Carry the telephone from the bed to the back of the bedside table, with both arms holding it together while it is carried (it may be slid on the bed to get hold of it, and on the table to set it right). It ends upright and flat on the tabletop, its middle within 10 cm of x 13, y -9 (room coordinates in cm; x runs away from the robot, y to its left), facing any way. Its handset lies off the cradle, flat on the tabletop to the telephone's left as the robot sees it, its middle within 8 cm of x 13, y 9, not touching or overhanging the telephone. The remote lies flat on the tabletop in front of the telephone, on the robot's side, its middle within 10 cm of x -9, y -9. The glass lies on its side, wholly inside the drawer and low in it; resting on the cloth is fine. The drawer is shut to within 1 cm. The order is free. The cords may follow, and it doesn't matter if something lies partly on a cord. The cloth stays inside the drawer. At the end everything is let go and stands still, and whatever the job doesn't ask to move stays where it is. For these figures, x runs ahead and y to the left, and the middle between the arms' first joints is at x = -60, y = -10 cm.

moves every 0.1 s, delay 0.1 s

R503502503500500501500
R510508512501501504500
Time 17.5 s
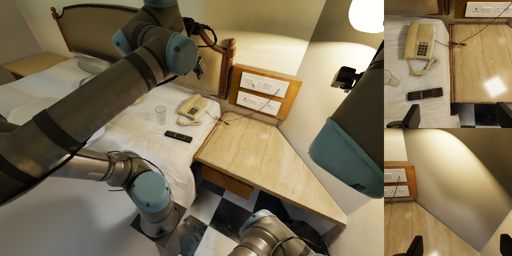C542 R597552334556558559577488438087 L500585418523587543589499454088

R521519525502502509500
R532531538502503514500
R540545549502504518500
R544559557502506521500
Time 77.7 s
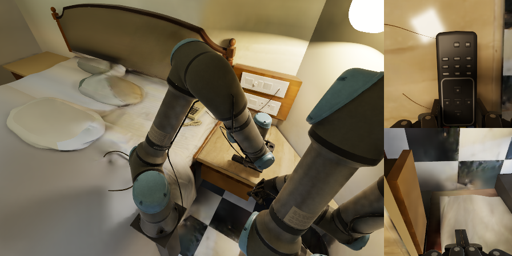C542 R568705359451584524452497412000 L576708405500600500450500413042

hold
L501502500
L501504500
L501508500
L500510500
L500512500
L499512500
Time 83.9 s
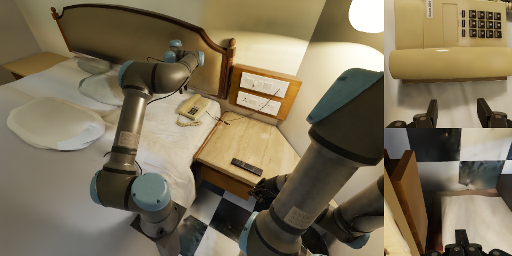C542 R570705361452584524452498412000 L486673530514599490443500418050

R517501535498500499500
R520501543
R521500551498501498500
R521499559
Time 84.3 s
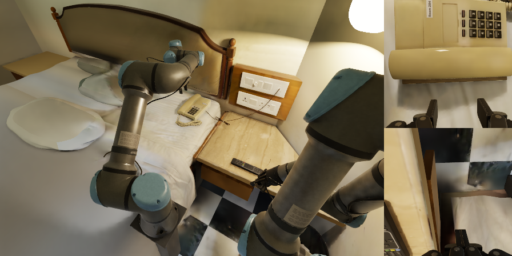C542 R576705375453585523452497412000 L486673530514599490443500418050

R519498566498501498500
R516497573498501498500
R511495578498501498500
R505494583499501498500
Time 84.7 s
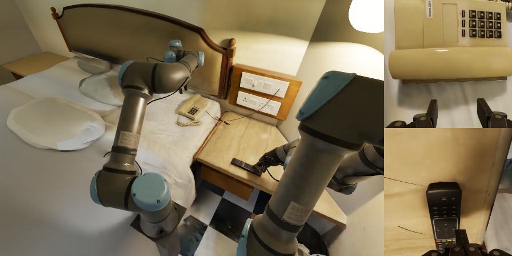C542 R583704400455587522450496413000 L486673530514599490443500418050

R499492586499501498500
R492490588500502498500
R485488587
R477487586500502499500
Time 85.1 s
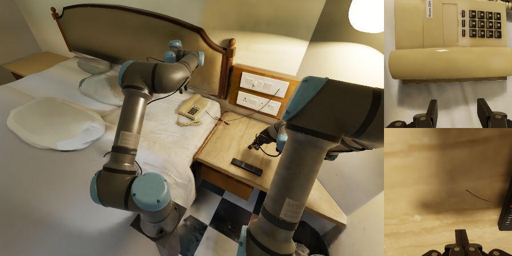C542 R583700432458588523449497414000 L486673530514599490443500418050

R470486583
R463484580500502499500
R458483575
R452483569501502499500
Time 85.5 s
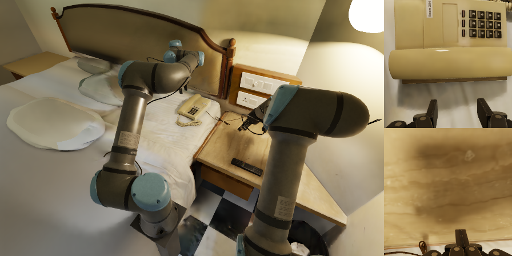C542 R570693467459588524447498416000 L486673530514599490443500418050

R449483561501502500500
R447483554
R448483547500502501500
R449485539
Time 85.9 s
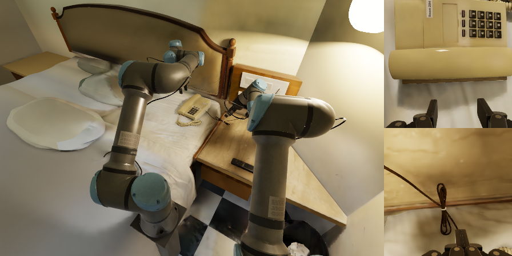C542 R551686488460588526445499417000 L486673530514599490443500418050

R451486532501502501500
R455488526
R461490520
R468492515500501500500
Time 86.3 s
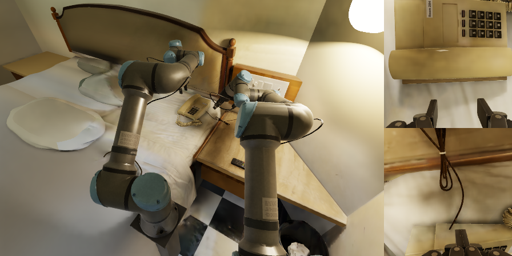C542 R534681499459587528443500418000 L486673530514599490443500418050

R476494510
R486497506
R494500502
R498502500
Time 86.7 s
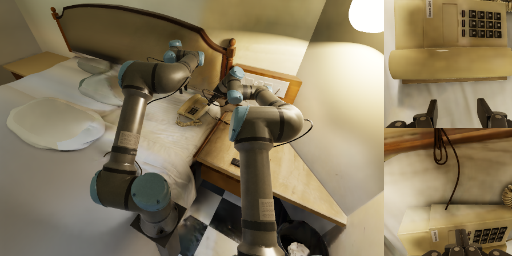C542 R528678502460587528443500418000 L486673530514599490443500418050

R499502499
R499502500
R499502500
hold
hold
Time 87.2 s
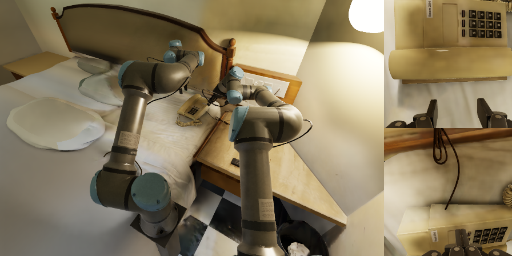C542 R528679502460587528443500418000 L486673530514599490443500418050

hold
hold
R499503500 L500506501500500499460
R498505501 L499512501500500499460
R498506502 L499517501500500500460
